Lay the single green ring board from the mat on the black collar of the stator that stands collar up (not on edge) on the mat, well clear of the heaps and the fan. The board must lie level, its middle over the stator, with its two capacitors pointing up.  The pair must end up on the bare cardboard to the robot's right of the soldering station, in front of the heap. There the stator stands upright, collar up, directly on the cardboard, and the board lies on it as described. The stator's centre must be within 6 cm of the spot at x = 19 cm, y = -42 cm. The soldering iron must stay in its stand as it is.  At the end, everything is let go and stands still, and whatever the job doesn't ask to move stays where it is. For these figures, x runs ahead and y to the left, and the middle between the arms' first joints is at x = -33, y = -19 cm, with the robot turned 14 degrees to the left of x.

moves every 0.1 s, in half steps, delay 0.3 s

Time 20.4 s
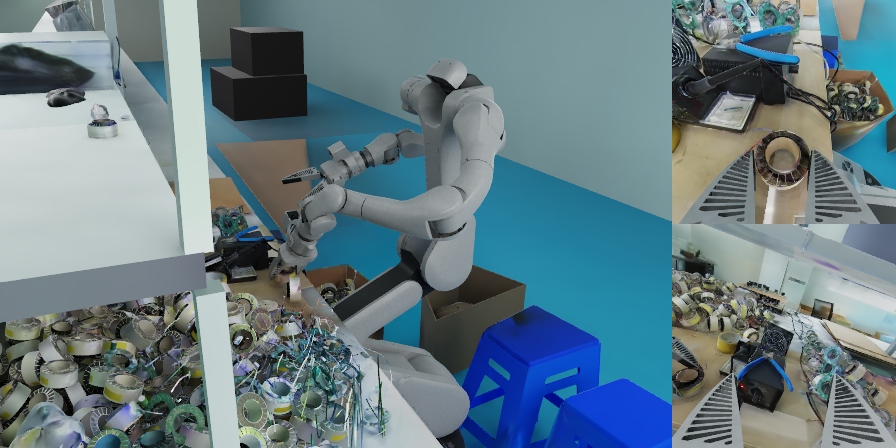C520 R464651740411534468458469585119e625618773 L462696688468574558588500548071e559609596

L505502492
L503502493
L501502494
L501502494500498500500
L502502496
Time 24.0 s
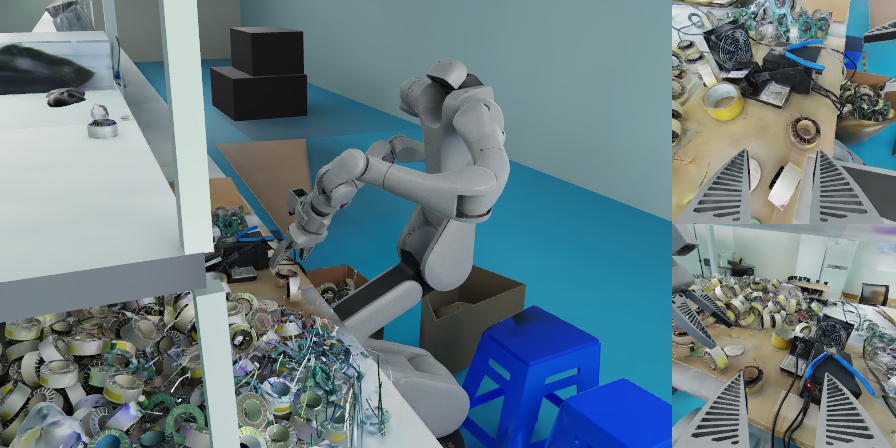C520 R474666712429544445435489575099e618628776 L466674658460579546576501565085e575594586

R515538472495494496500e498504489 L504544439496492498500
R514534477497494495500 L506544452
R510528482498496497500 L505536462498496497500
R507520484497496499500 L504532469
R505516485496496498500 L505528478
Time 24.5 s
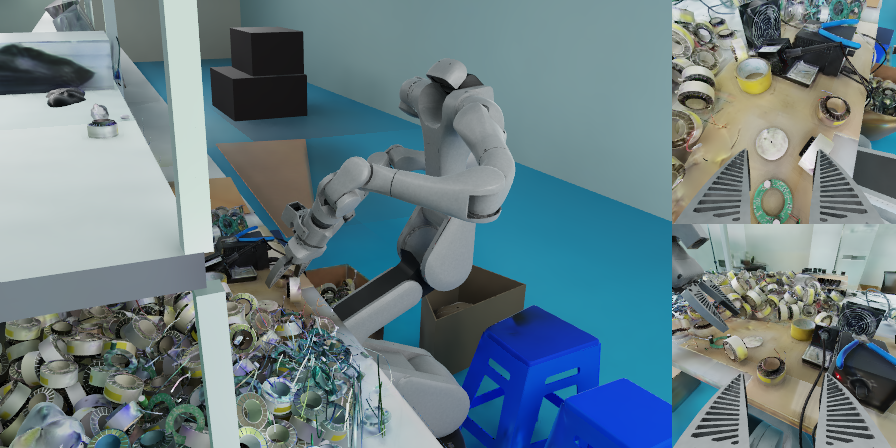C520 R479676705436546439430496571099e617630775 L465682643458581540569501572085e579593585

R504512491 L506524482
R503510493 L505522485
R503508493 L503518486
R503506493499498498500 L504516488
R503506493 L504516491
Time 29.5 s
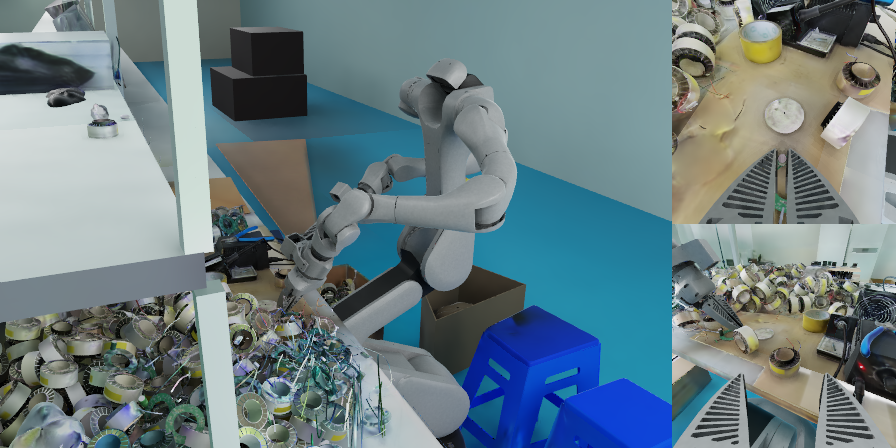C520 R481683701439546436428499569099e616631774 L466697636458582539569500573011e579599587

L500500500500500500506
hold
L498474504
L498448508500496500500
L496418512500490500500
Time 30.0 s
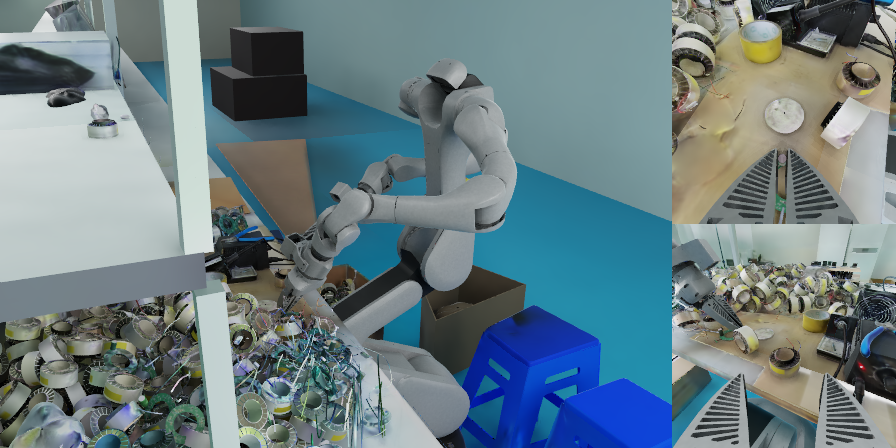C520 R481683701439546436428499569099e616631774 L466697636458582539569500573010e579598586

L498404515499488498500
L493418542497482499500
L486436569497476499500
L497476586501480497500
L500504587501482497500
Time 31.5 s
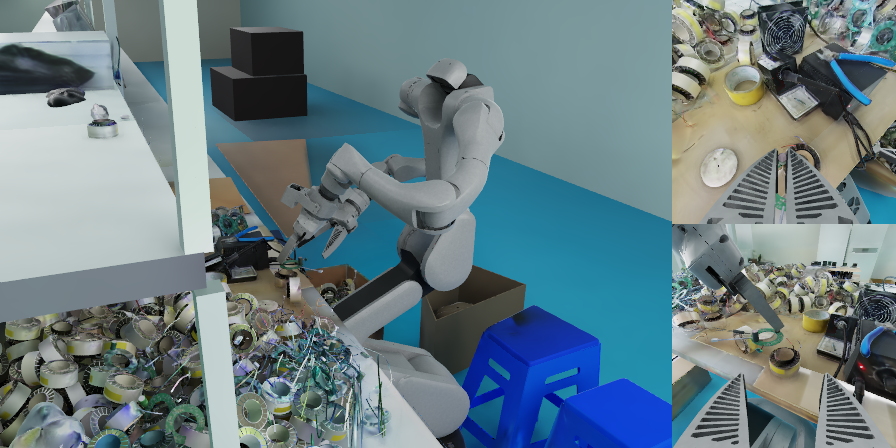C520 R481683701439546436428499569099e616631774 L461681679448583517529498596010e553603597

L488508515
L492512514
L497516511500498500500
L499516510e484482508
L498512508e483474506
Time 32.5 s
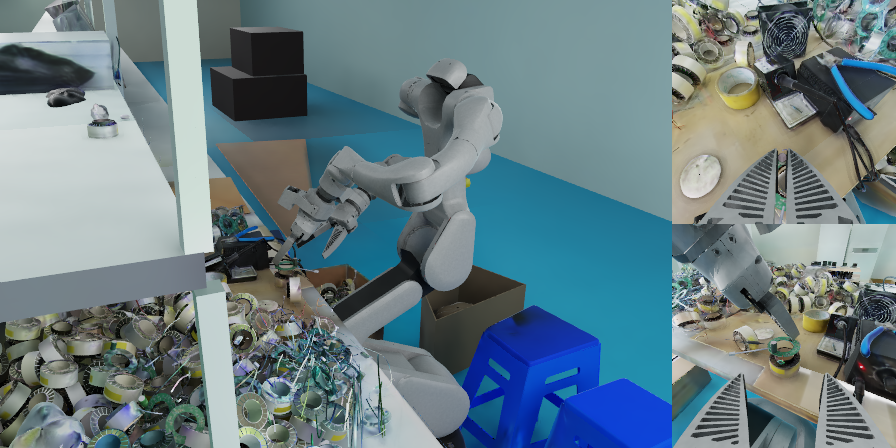C520 R481683701439546436428499569099e616631774 L457683683444582514524500597010e543591599

L488490500
L495496503
L497498502
L498498501
hold
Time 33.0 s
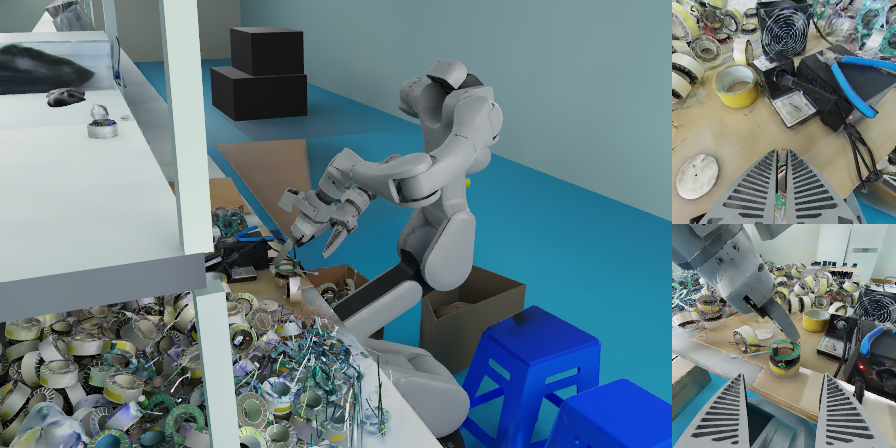C520 R481683701439546436428499569099e616631774 L457685684445582514524500597010e542589600

hold
L500504500
L499508498
L501512497
L502516496e492486502
L502514496e490480504
L492500495
L497504499
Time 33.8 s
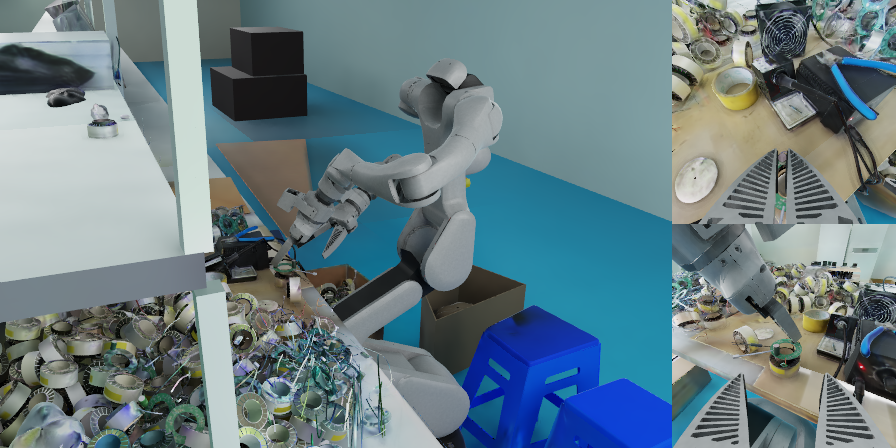C520 R481683701439546436428499569099e616631774 L458687684445582514524500597010e541589600

L500506500
L502506499e495492503
L503504501e497492502
L500500500
hold
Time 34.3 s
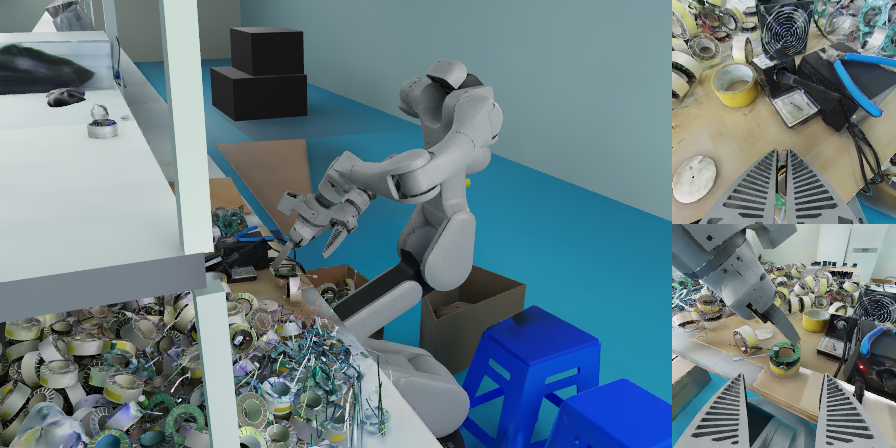C520 R481683701439546436428499569099e616631774 L456688684444582514524500597010e540587601

hold
L502502499500498500523
L502502499500498500523
L503500501500500500515
hold
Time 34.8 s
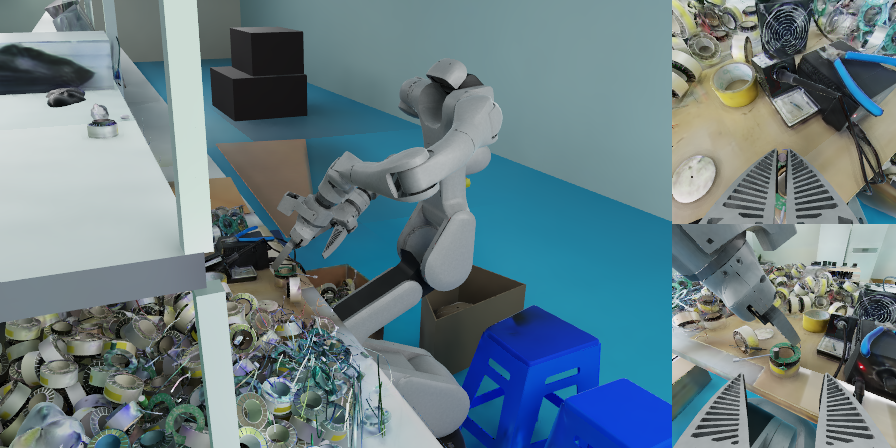C520 R481683701439546436428499569099e616631774 L456688683444582513523500597018e540586601

hold
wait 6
R500500500500498500507 L502480499
R500500500500498500507 L504458500
R488510488 L512438493
R476520477 L522430486
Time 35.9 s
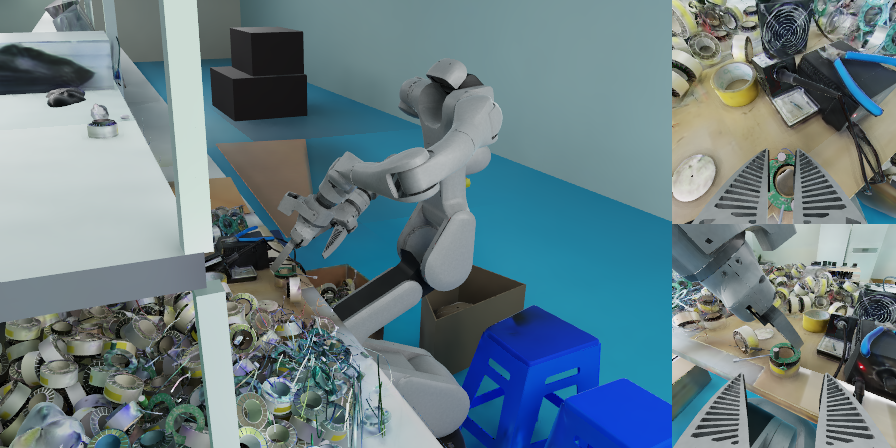C520 R481683701439546436427499569102e615632774 L457687684445582514523500597032e541585600

R481514484 L513454487e512450488
R472520477 L517466485e514450489
R462532465 L524456483
R460530466 L524460483
R459526469 L528468480
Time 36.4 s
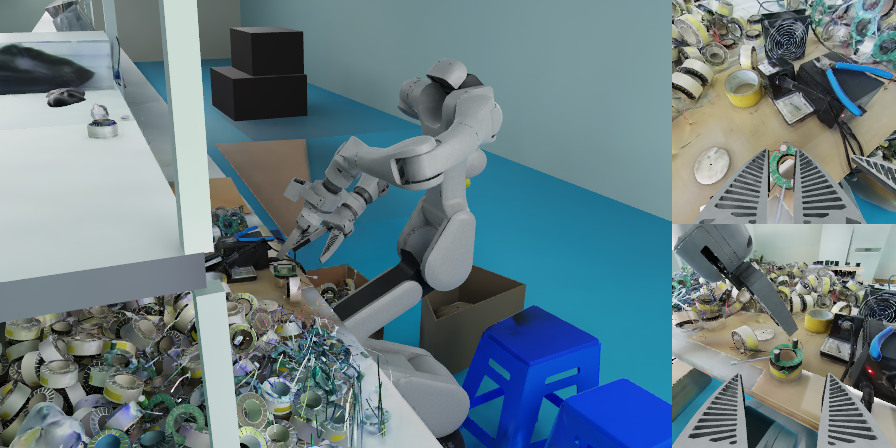C520 R477686696439546435427500568105e611636772 L463676681445582513524500597032e544577597

R462526469 L528470480e530458484
R466524472 L524472483e528454488
R470518478 L512468485
R476514484 L511478491
R480512487 L513488494
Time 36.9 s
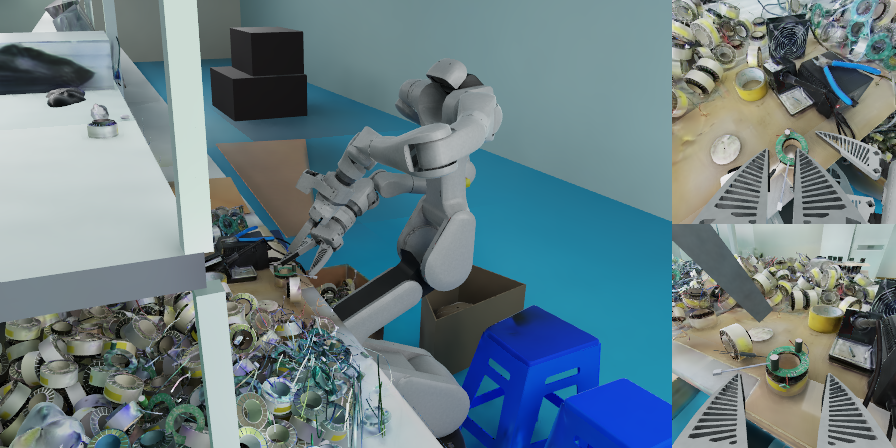C520 R469694687439546435427500568105e602643767 L471669677445582513524500597032e551569593

R484512489 L511490495e507470500
R488508491 L509492495e505464504
R489506493 L496480498
R490506495 L499486498
R490504495 L504494500
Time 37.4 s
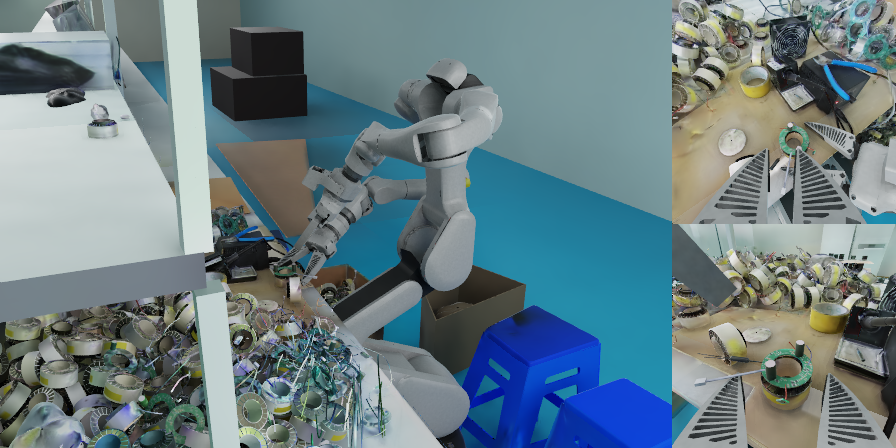C520 R465697683439546435427500568105e597646764 L475666675445582513523500597032e555564591

R491502494 L504496500e500474504
R491504494 L506496499e500468507
R493502497 L494484501
R494498499 L495490503
R496498500 L499496506
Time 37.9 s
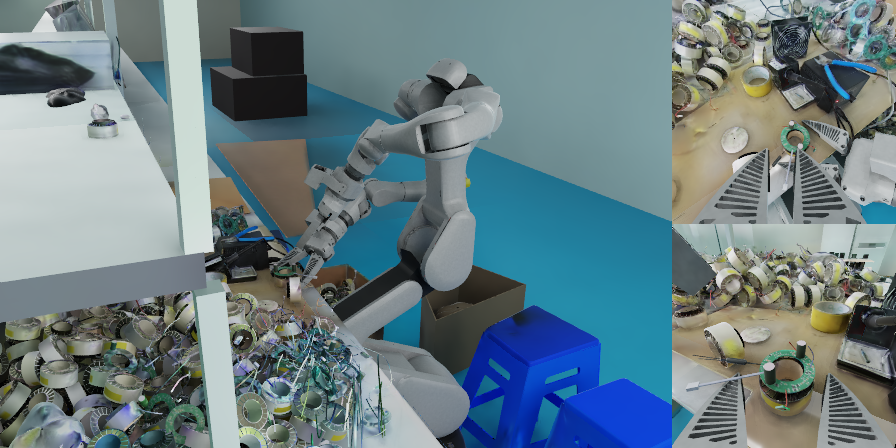C520 R464698682439547435427500568105e596647763 L476665674445582513523500597032e556560592

R496498500 L500498504
R496498500
hold
hold
hold
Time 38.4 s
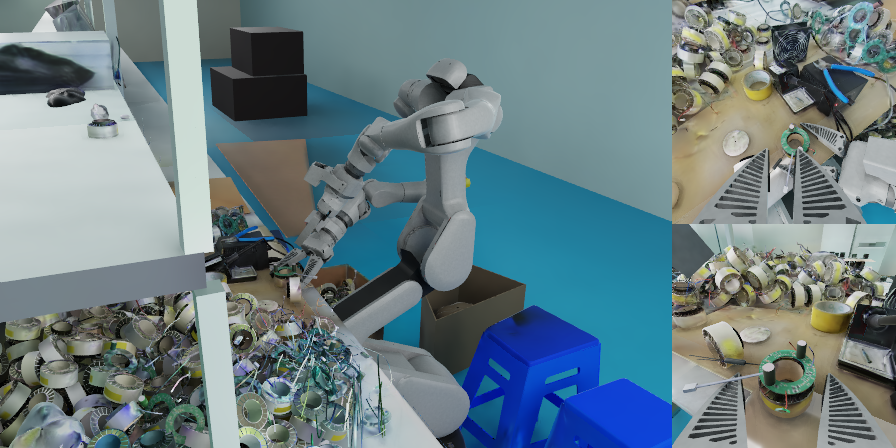C520 R463698682439546435427500568105e595647763 L475664674444582513523500597032e556558592

R498500501499500498495
R500500500499500498495
R500500500500500500490
R503502501500500500490
R503502501499500498490
R502502499499500498490
R502502499500500500490
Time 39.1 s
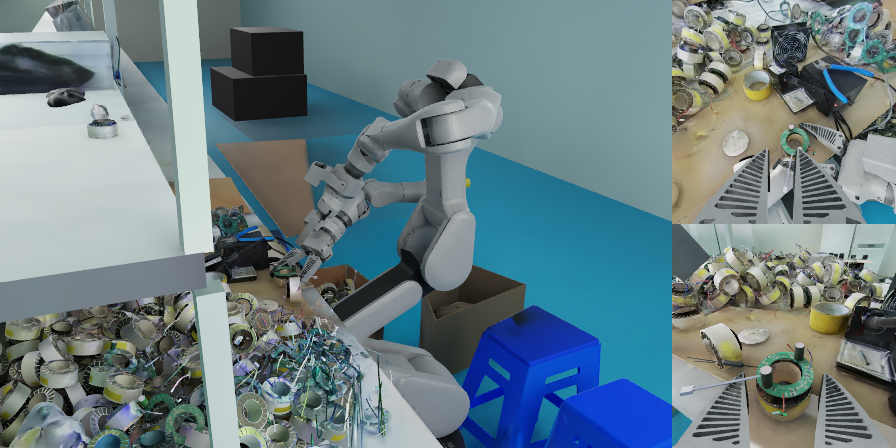C520 R462698682439546435427499568091e595648763 L475664674444582513523500597032e556558592

R503502501500500500490
R501500502500500500490
R500500500500500500490
R500500500500500500490
R500498500500500500495
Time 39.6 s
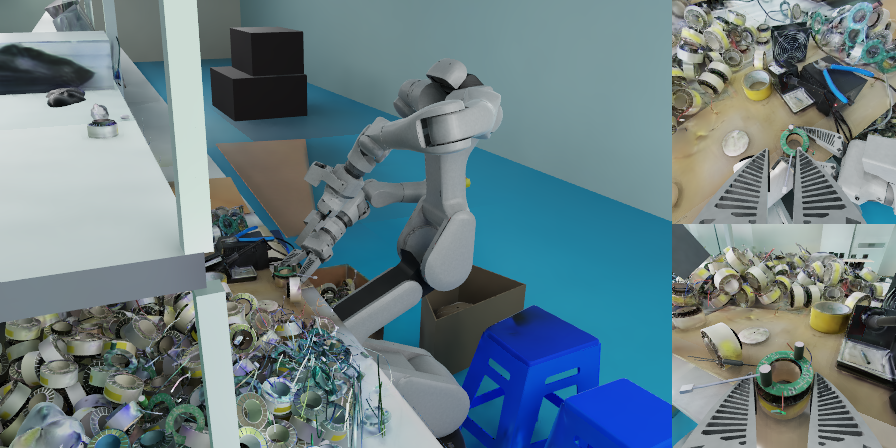C520 R463698682439546435427500568074e595647763 L475664674444582513523500597032e556558592

R500500500500500500495
R500486500500500500495
R500472500500500500505
R502450499
R500436500
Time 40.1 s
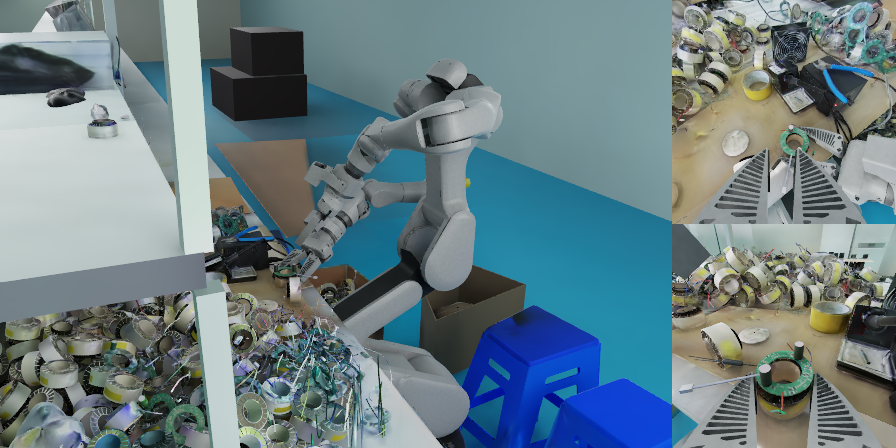C520 R463698682439546436427500569074e595647763 L475664674444582513523500597032e556558592

R500458500
R497484499
R499496498
R497496499
R497496499
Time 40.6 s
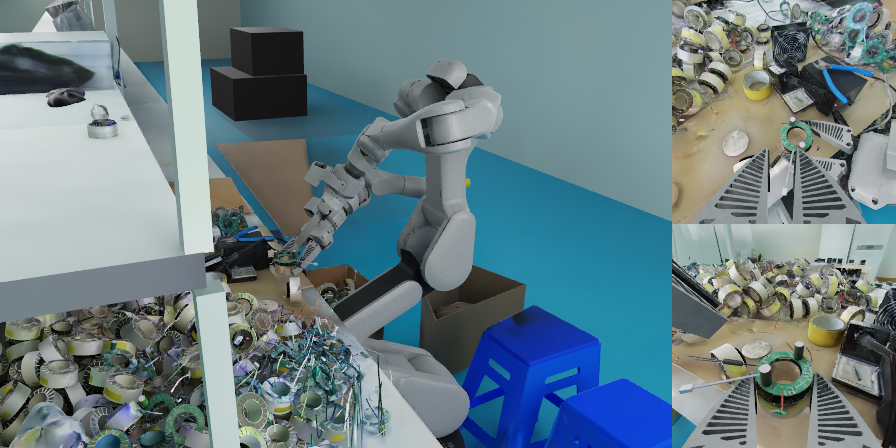C520 R463688682439546436427500569074e595647763 L475664674444582513523500597032e556558592

R497496499
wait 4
R501484506
R502468515
R503448528
R504436540
R502428557
R503424569
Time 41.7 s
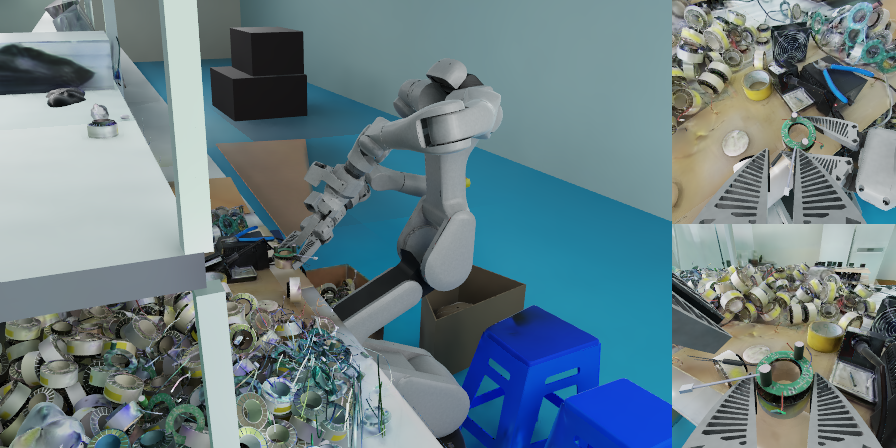C520 R463681684439546435427500568074e594648764 L475664674444582513523500597032e556558592

R501444570
R499466567
R501478563
R499488564
R499494567
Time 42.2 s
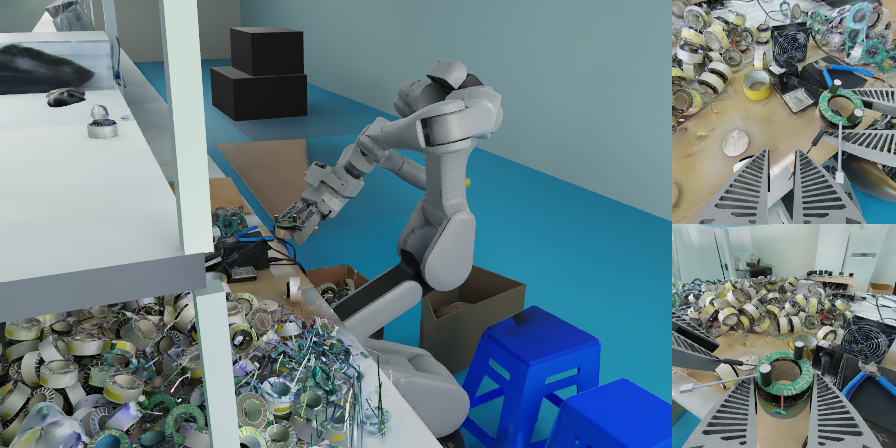C520 R462666701439546436427499569074e592649769 L475664674444582513523500597032e556558592

R498494565
R495498564
R493502565
R493506565
R488508564
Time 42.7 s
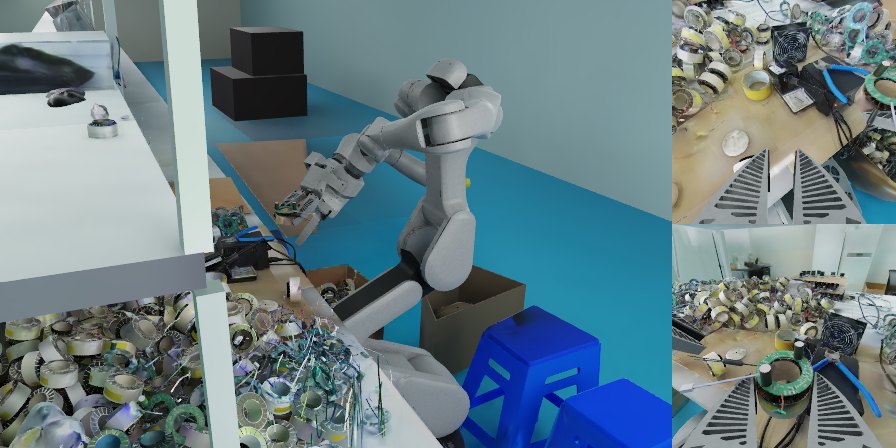C520 R461663719439546436427499569074e590650773 L475664674444582513523500597032e556558592

R482510565
R479508562
R475512558
R467516558e476500548
R465516557e476498557
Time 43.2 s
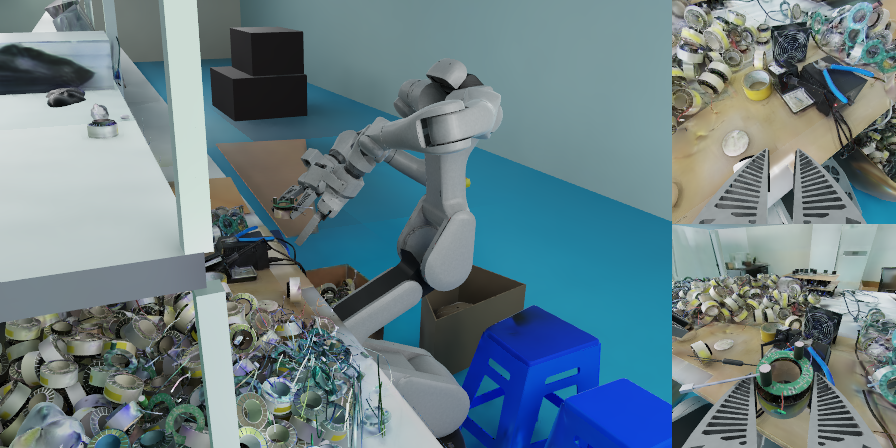C520 R458665737439547436427500569074e586651777 L475664674444582513523500597032e556558592

R461528555
R458538547
R458534542
R464544529e485496528
R470556516e493494523
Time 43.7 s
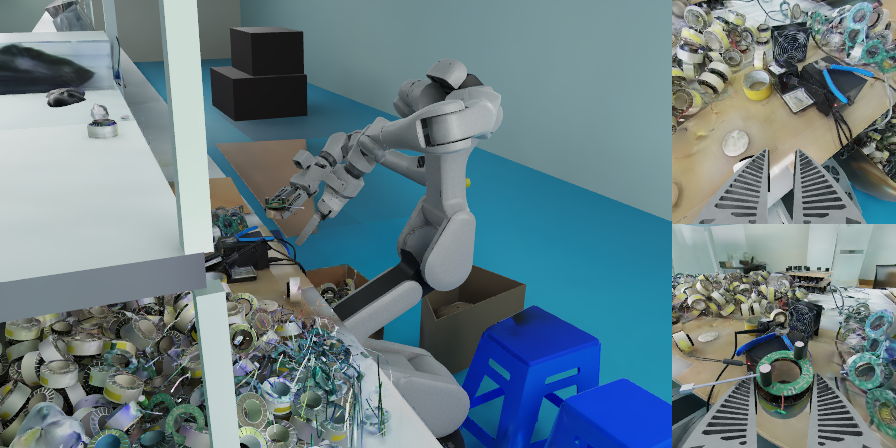C520 R449672750439547436427500569074e580652785 L475664674444582513523500597032e556558592

R478566514
R484560505
R486550499
R489542497
R491534496
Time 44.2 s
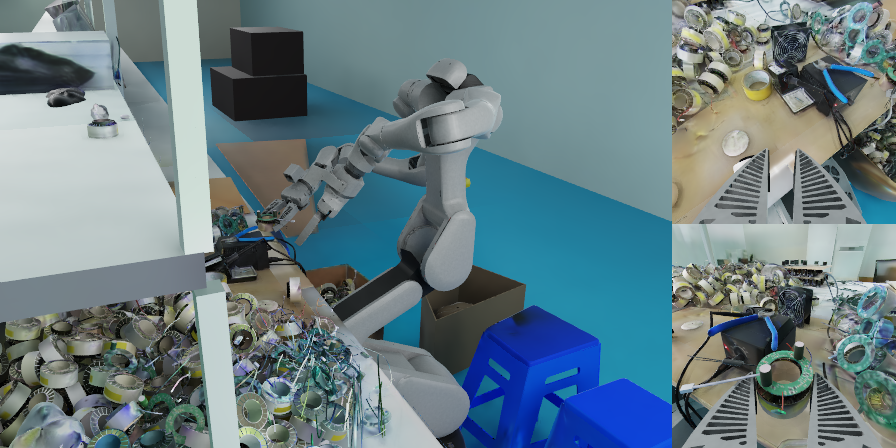C520 R442686754440547435427500568074e576652788 L475664674444582513523500597032e556558592

R493526497e501500502
R494520499e502498503
R497516499
R498514501
R497512502
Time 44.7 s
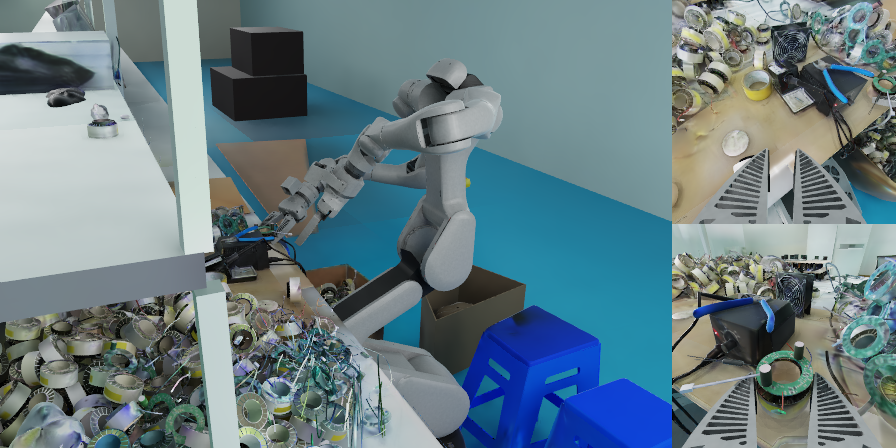C520 R440694753439546435427500568074e575653787 L475664674444582513523500597032e556558592

R496512500
R496510500
R496510500
R496508500
R497504502
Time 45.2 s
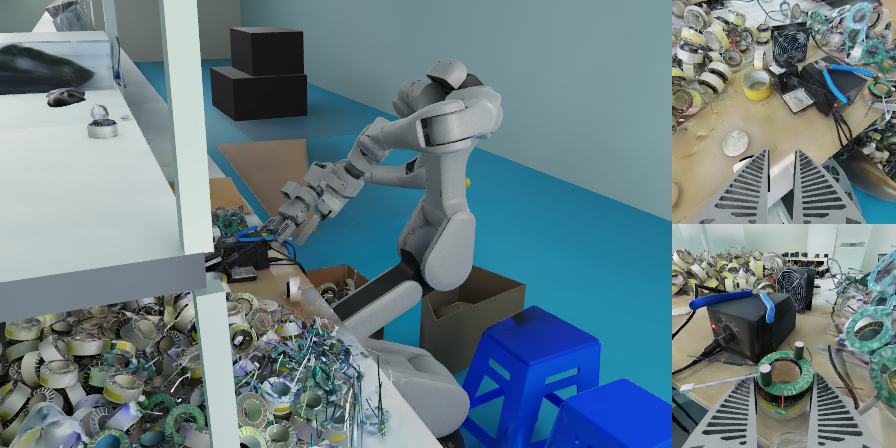C520 R440698752440547435427500568074e574653787 L475664674444582513523500597032e556558592

hold
hold
hold
hold
hold
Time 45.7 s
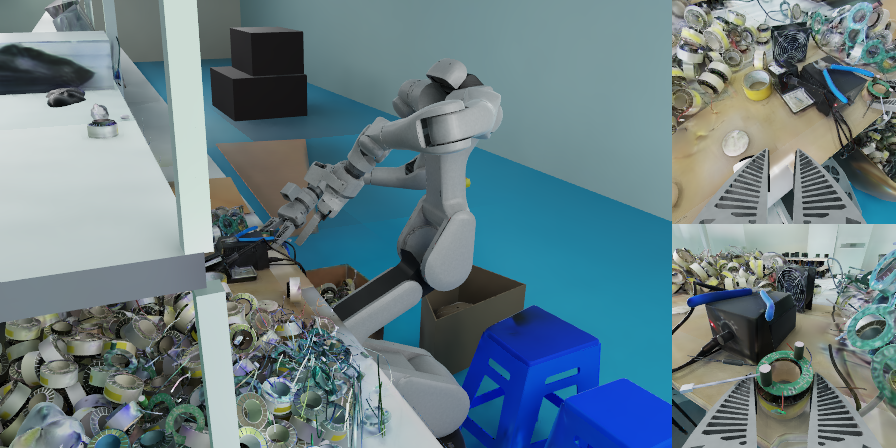C520 R440698752440546435427500568074e574653786 L475664674444582513523500597032e556558592

R499502503500502500523
R501502502500502500523
R502500499500500500513
hold
hold
hold
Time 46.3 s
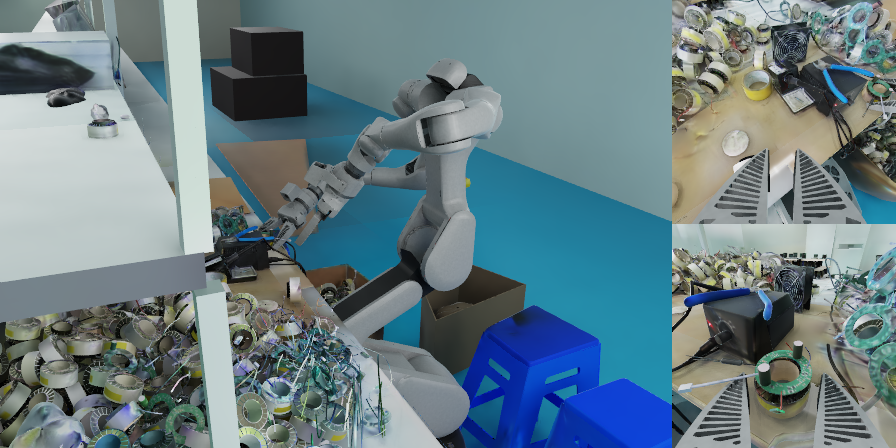C520 R440699752439546436427500569095e575653786 L475664674444582513523500597032e556558592

hold
R512490512
R525478525
R540456541
R551442548
R547444542
R541450531
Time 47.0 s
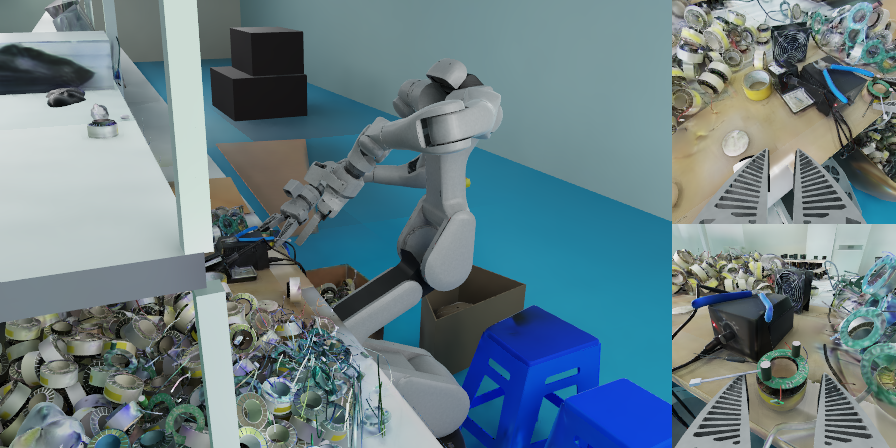C520 R443693757439546436427499569095e578651788 L475664674444582513523500597032e556558592

R524472516e521482527
R509494504e512488519
hold
hold
hold
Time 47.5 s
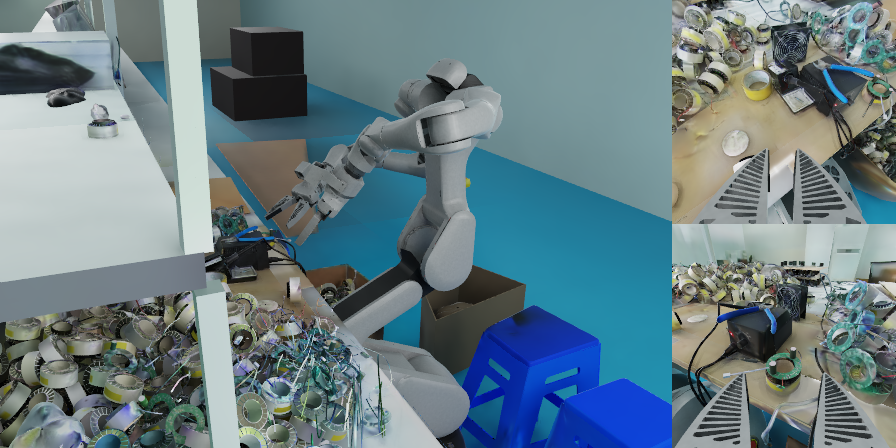C520 R451684764439546436427499569095e584647793 L475664674444582513523500597032e556558592

hold
hold
hold
hold
hold
hold
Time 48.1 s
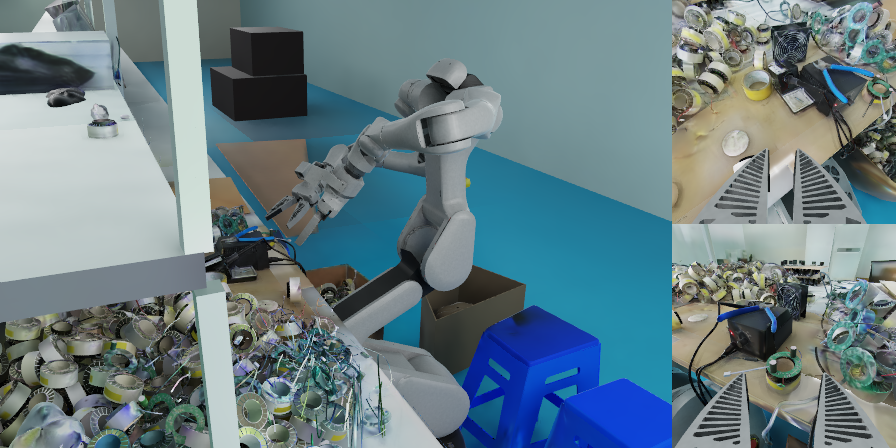C520 R451684764439546436427500569095e584647794 L475664674444582513523500597032e556558592

hold
hold
hold
hold
hold
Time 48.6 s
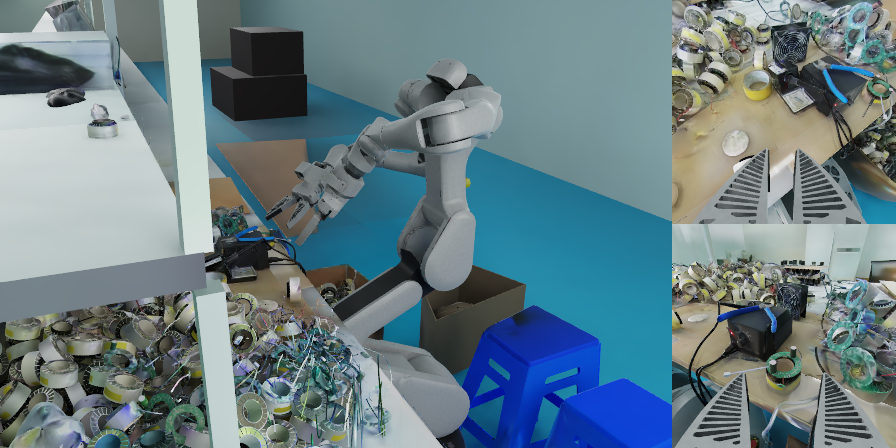C520 R451684764439546436427500569095e584647794 L475664674444582513523500597032e556558592

done
